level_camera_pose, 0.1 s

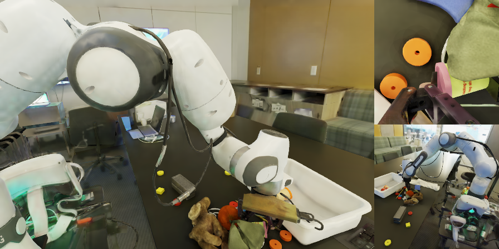R 205 529 485, -8 100 2, -94 -8 34, 61. Camera 552, -2 30 95, 100 6 0
R551632371492600502406492534061

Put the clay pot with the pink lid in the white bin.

R551632371492600502406492534021
